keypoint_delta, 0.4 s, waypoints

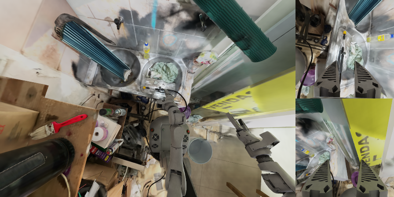R 570 687 -27, 4 63 78, 87 36 -33, 119. L 139 856 166, -6 81 58, 4 -58 81, 66. Camera 974, -1 99 15, 100 1 0

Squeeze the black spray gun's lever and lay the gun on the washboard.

done
